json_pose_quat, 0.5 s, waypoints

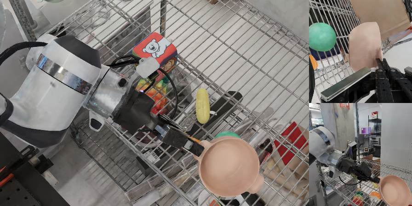R 578 -115 148, 31 -89 -34, -37 -44 82, 4. Camera 338 -246 837, 32 33 -89, 71 -70 0
{"arm": {"position": [0.578, -0.115, 0.148], "rotation": [0.524, 0.815, -0.074, 0.236], "gripper": 0.004}}

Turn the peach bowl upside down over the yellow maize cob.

{"arm": {"position": [0.598, -0.077, 0.162], "rotation": [0.391, 0.761, -0.308, 0.416], "gripper": 0.000}}
